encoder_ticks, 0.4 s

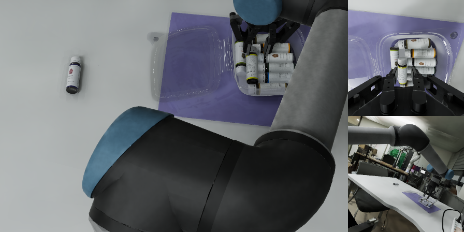R joints -203 -28 42 -98 -90 -23, 816 -194 69, -10 5 -99, 0 -100 -5, 29. Camera 150 -34 1007, 48 0 -88, 1 -100 0
-258,1731,2530,930,1028,1788,29

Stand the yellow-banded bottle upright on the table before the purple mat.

-255,1746,2538,907,1032,1797,30
